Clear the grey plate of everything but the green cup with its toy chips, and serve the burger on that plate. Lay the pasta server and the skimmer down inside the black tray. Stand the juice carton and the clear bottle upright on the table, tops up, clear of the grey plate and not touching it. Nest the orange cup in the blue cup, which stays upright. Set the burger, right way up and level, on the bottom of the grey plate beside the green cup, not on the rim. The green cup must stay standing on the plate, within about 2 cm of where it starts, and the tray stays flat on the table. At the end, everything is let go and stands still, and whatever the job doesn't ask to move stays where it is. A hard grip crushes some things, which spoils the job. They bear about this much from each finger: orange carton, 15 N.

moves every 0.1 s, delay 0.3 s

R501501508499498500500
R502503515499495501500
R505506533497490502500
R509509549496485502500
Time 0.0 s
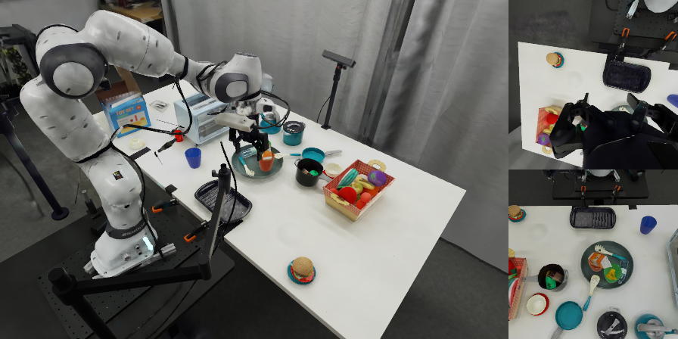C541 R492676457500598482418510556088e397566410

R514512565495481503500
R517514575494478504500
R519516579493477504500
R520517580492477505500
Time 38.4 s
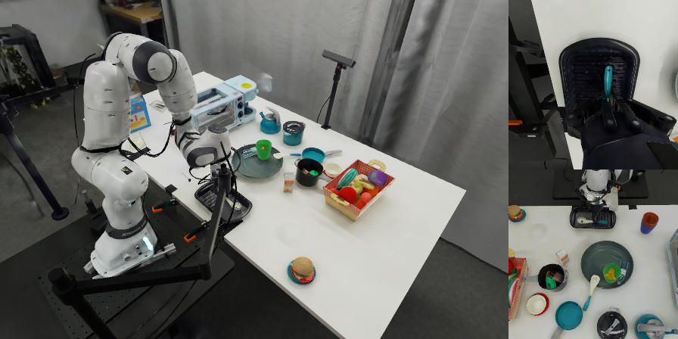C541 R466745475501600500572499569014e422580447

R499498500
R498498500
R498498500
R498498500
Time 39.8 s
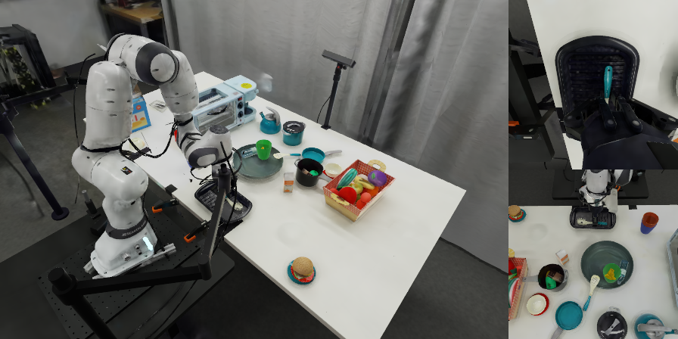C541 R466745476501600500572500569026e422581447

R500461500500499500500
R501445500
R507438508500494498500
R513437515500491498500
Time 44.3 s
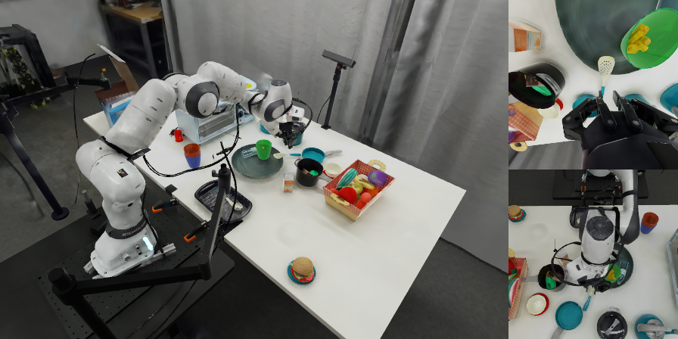C541 R539728545518598509454500589031e446617466

R511537504
R513532508
R514524510503499498500
R513518511503499498500
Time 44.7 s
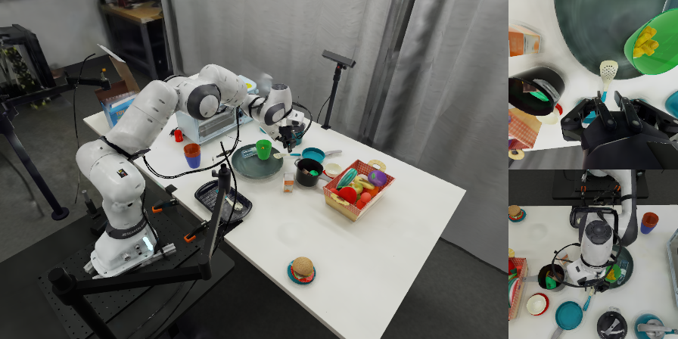C541 R538735543516598507454501589037e447620466

R512511510503499497500
R510507510503498497500
R509504509503498497500
R508503508503498498500
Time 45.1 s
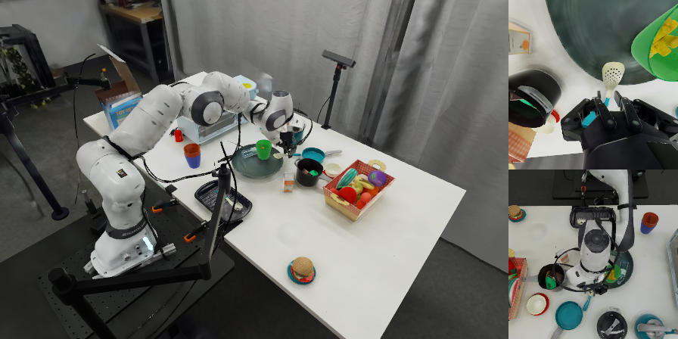C541 R539741544515599507454501589037e448625467

R508504508502499498500
R508504507502499498500
R507505506502499498500
R505504504
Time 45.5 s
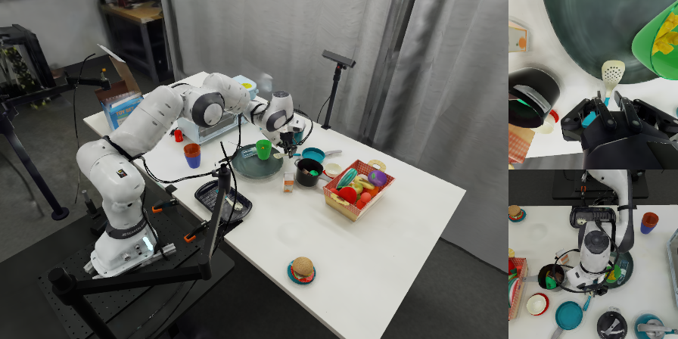C541 R540741544516598508454500589037e449626467

R503502502
hold
hold
R499498500
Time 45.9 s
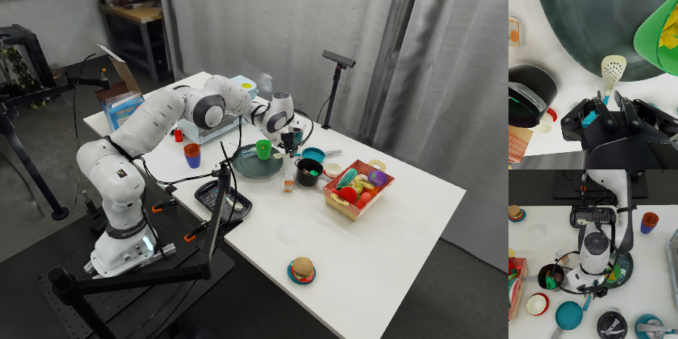C541 R542742546518598509454500589037e449628467

R498499500
R498499499
R498500499
R498500499
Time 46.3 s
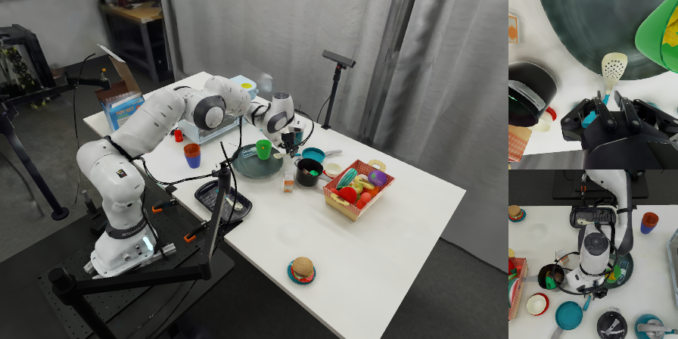C541 R542742546518598510453500588037e449629467

R498500499
R498500499
R498500499
R498499499500500500464
R498499499500500500464
R498499499500500500467
R498499499500500500477
R498499499500500500487
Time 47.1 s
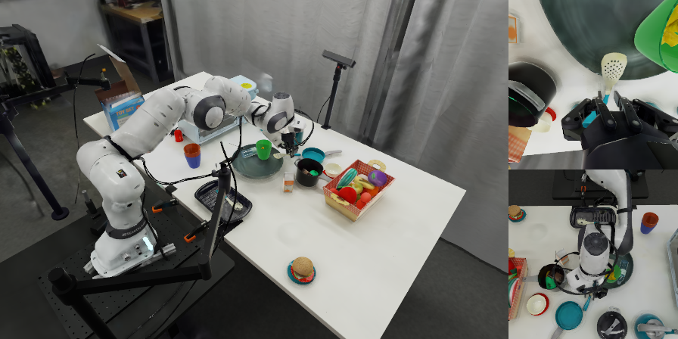C541 R542742546518598510453499588029e449629467

R498499499500500500490
R498499499500500500490
R498499499499500500490
R498499499
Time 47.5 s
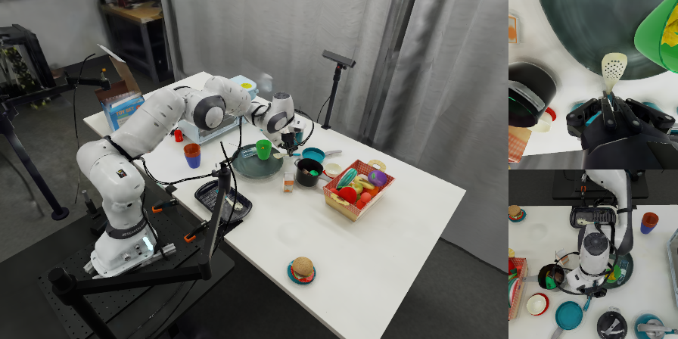C541 R542742546518598510453499588011e449629467

hold
hold
hold
hold
R501500498
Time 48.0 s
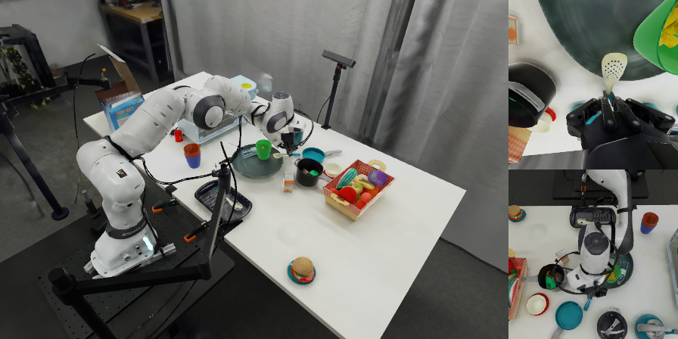C541 R541742546518598510453499588011e449628467

R501500498
hold
hold
hold
hold
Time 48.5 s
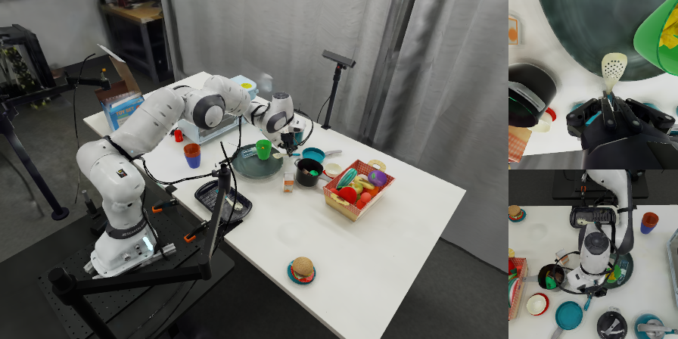C541 R542742546518598510453500588011e449628468

hold
R500490500
R500481500
R500464500
R498452498
R490449489
R482451480
R466459462
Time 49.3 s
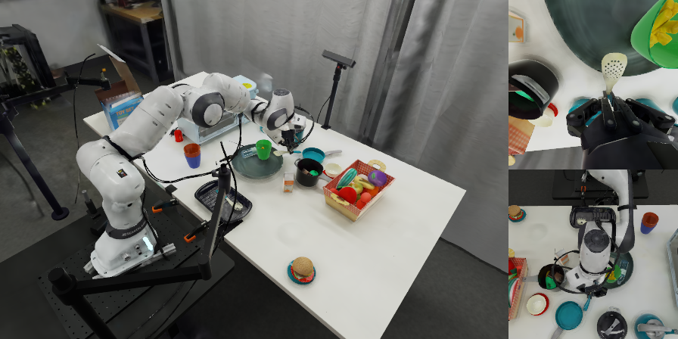C541 R542737547519598510453500588011e448625467

R452465447499501501490
R442472437499505499490
R436477432500510497490
R432482431500516496490
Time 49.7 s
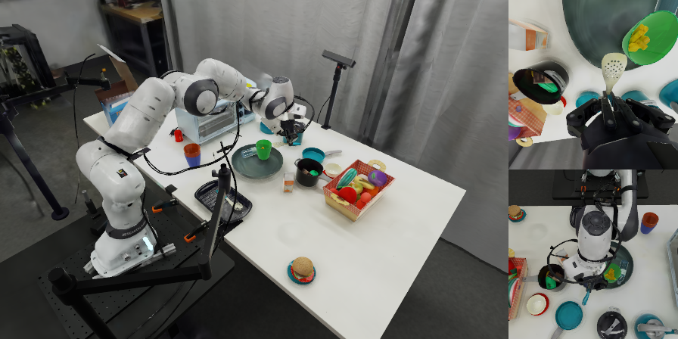C541 R539723542518598510454500589011e444612463

R432486433500519495490
R433488437500522494490
R437490441500523493490
R440492445501525493490
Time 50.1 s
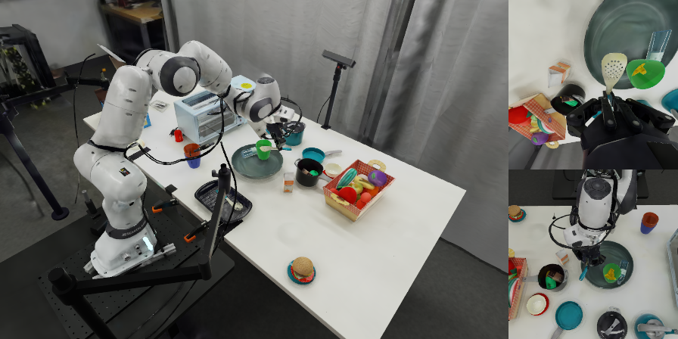C541 R524717523520598506465502594011e433592456

R442494449502526492490
R445496452503526492490
R447498454503527492490
R449500457503527492490
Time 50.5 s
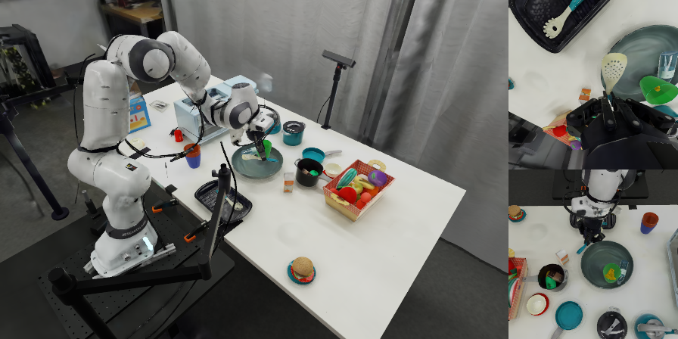C541 R504716501527596495494507600011e418579447

R452501458503528492490
R454504458502529492490
R457505458501529492490
R460509460501529491490
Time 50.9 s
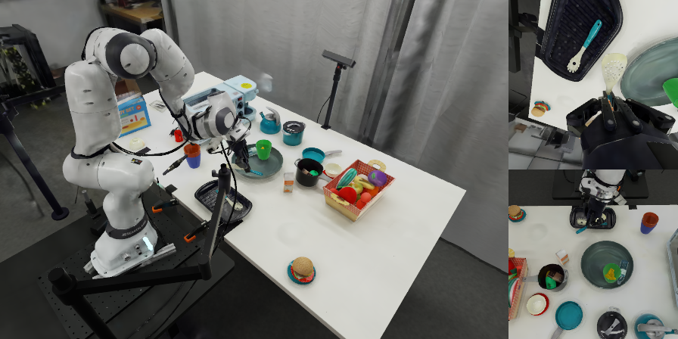C541 R489718486531594487520507598011e411573439

R463513462501529490490
R469522466500527491490
R475529471500525491490
R488536482500517492490
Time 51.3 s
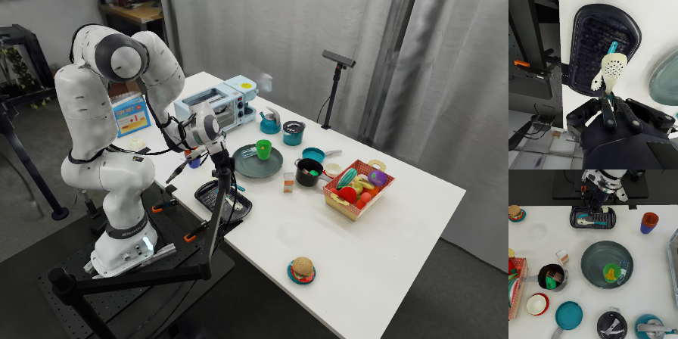C541 R472723471531592477550505587011e409570431

R499541493499510493490
R508540503500504494490
R513537508499500495490
R517529512500498496490
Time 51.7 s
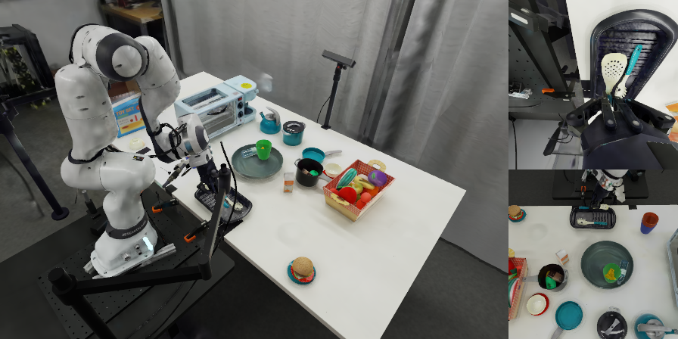C541 R460731459528591469570503571011e409571434

R519523515500497496490
R519516516501497496490e498520536
R518511516501497497490e498515527
R516507516501497497490
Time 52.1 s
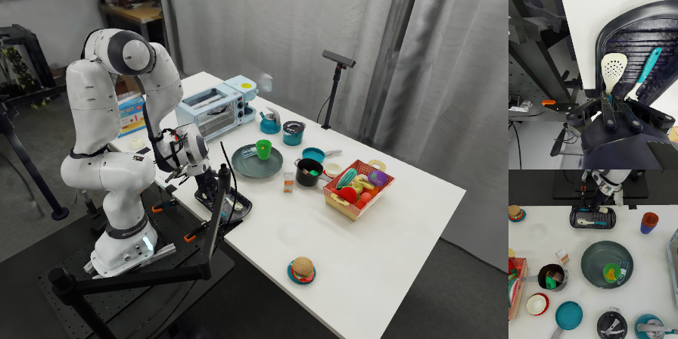C541 R458740457528590467573502568011e408576447

R516504515501498497490
R515503515501498497490
R515503515501498497490
R513503512
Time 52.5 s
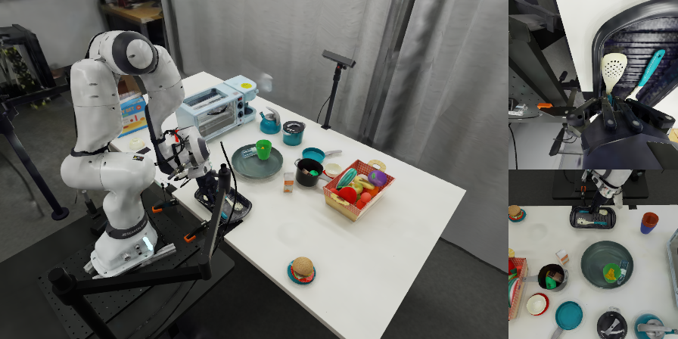C541 R459743457529590467572502569011e408579452

R509503508
R505503503
R502501501
hold
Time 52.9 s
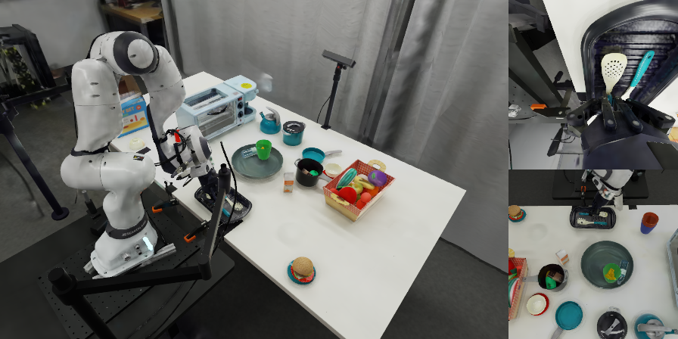C541 R462743460531589468572500570011e408580454

R498499500
R498498500
R498498500
R498498500
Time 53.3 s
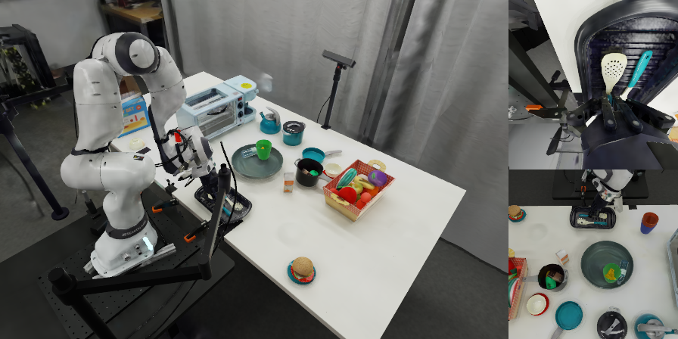C541 R464744461532589468571500570011e408581456

R498498500
R498498500
R498498500
R498498500
R498499499501500501518
R498499498500500501518
R498499498500500501517
R499499498500500501508
R497491501
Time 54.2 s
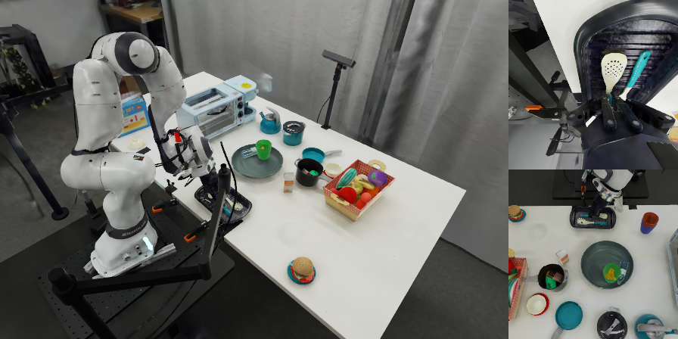C541 R463744461532589468571499570016e408581456

R495484504e494487480
R493470515500497501500e494478462
R492459524501494503500
R495456539502487506500
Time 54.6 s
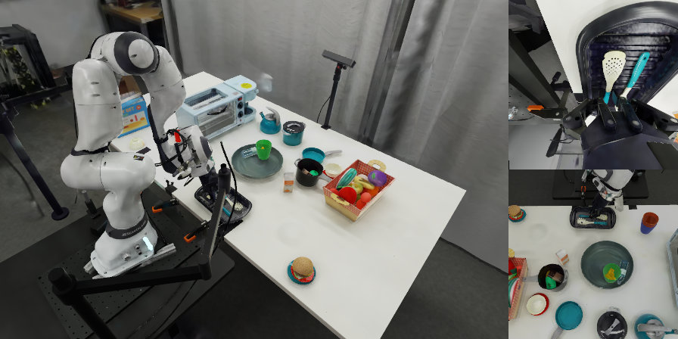C541 R463743462532590469571499570029e407580454

R499457549504481508500
R505464555505476510500
R512471559505474510500
R518480561505472510500
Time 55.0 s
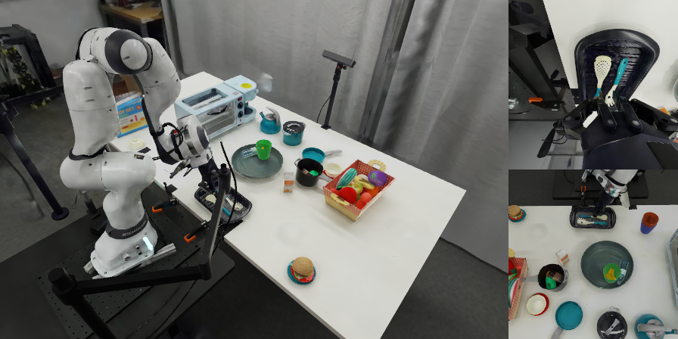C541 R462733471533591474564499577029e406574444

R522487563506470510500
R525495564506469510500
R528500564506469509500
R530506565506468509500
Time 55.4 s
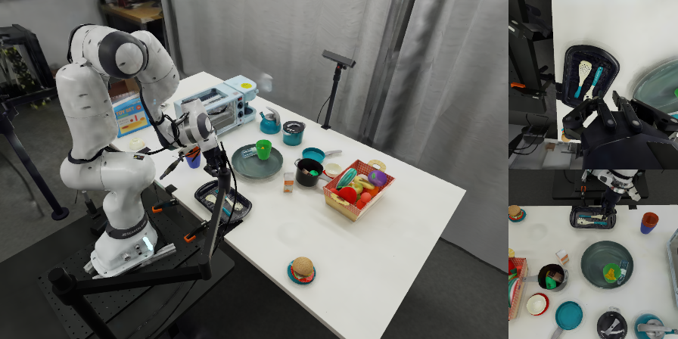C541 R464724488527596490542498591029e407571435

R531510565506468508500
R531514566506467509500
R531517568506467510500
R529520568506468511500
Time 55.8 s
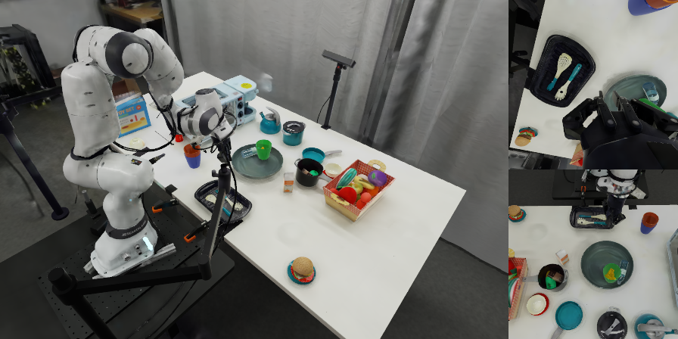C541 R471719505517598505512493599029e410573439

R527522569506468512500
R523523567506470513500
R520523564506472513500
R514523554505478512500
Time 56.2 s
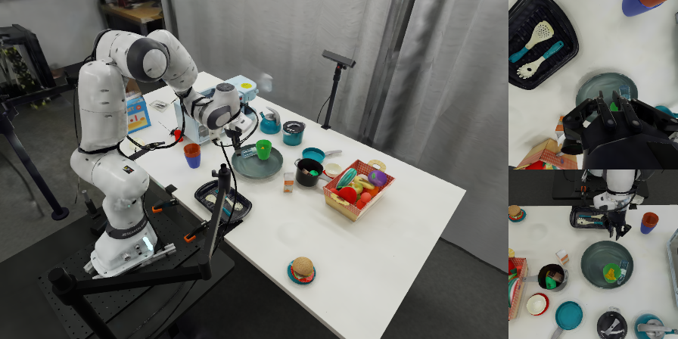C541 R480719522507598516480486597029e418579445

R509522546505483511500
R502520534504489509500
R496517525503494507500
R493514518502497506500
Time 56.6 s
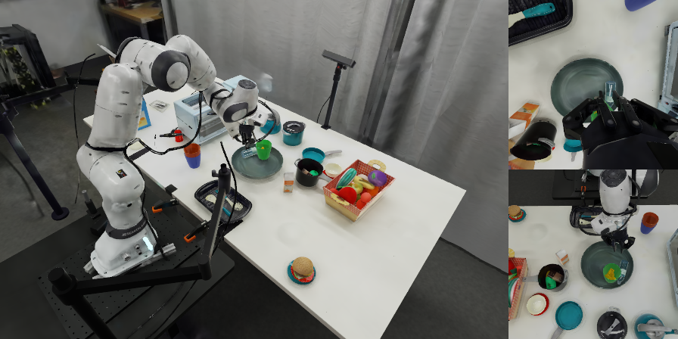C541 R488720536494598520456479588029e429586450

R490512514501498506500
R490511512501499506500
R490511511501499505500
R493511510501499504500
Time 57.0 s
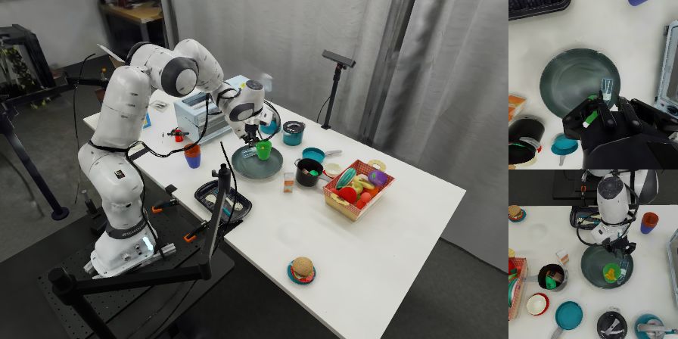C541 R490722541491597521451477584029e434591453

R496509507
R499505504
hold
hold
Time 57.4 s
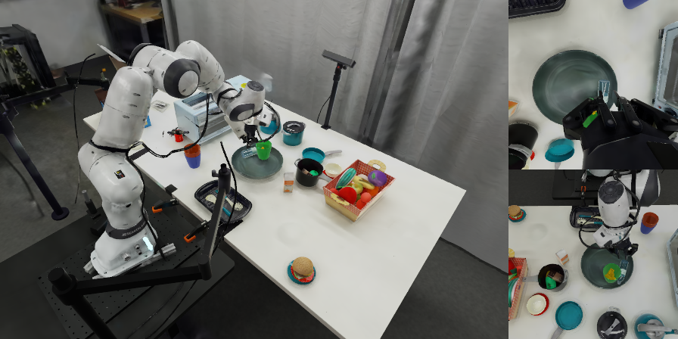C541 R488724543487597522451474583029e434592454

R500497498
R499498498
R498498498
R498498498
